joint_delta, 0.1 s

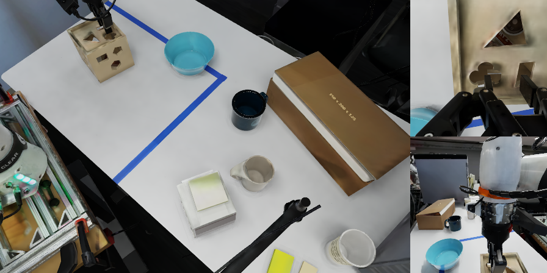R joints 8 9 22 -140 -9 150 37, 425 250 156, 2 0 -100, 0 100 0, 40. Camera 219 -544 842, 28 36 -89, 79 -61 0

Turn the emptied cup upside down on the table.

R475432497499563433422499
